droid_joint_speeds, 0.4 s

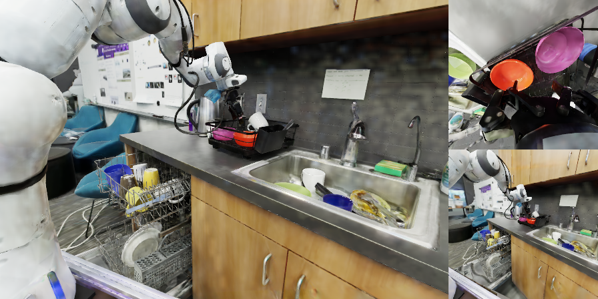R joints -1 40 -9 -73 -9 132 54, 811 -134 147, 28 -25 -93, 81 59 8, 87. Camera -163 -405 296, 91 31 -27, 33 -94 3

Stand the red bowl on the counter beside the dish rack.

[-0.01, 0.00, 0.02, 0.00, -0.02, 0.00, 0.01, 0.00]
